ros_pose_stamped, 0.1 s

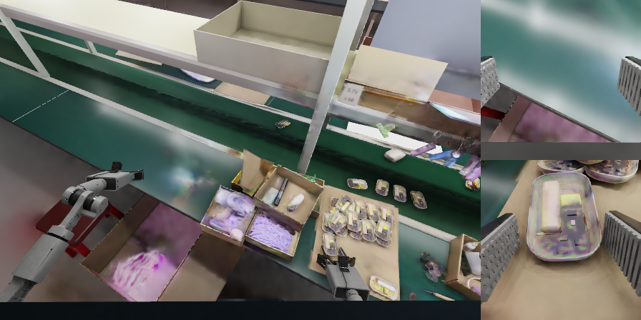R 343 -338 18, 81 -9 -58, -10 -99 0, 59. L 606 433 161, 74 0 -67, -3 -100 -3, 81. Base. Camera 60 0 889, 64 0 -77, 0 -100 0
right_pose: {position: {x: 0.3428, y: -0.3378, z: 0.0176}, orientation: {x: 0.887, y: -0.045, z: 0.459, w: 0.025}}
right_gripper: {position: 0.0589}
left_pose: {position: {x: 0.6059, y: 0.4334, z: 0.1610}, orientation: {x: -0.914, y: 0.019, z: -0.406, w: 0.009}}
left_gripper: {position: 0.0806}
base: {forward: 0.0000, left: 0.0000, turn_left: 0.000}

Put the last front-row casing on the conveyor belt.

right_pose: {position: {x: 0.3527, y: -0.3394, z: 0.0180}, orientation: {x: 0.886, y: -0.046, z: 0.460, w: 0.027}}
right_gripper: {position: 0.0394}
left_pose: {position: {x: 0.6059, y: 0.4334, z: 0.1609}, orientation: {x: -0.914, y: 0.019, z: -0.406, w: 0.009}}
